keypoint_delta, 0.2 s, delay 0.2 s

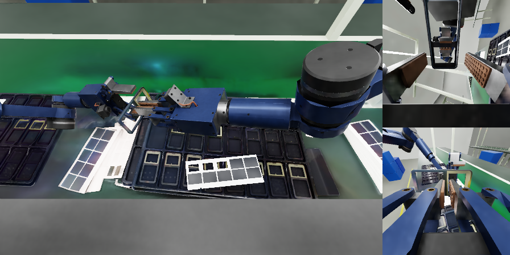R -108 316 258, -88 34 33, 35 0 94, 8. L -122 323 286, 88 -34 -33, 32 94 -11, 64. Base. Head 0 57. Camera 570, -1 84 55, 100 1 0

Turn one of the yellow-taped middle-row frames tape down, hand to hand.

R500500500502501504499501496 L504498498493477504507519499 B500500500 E500500
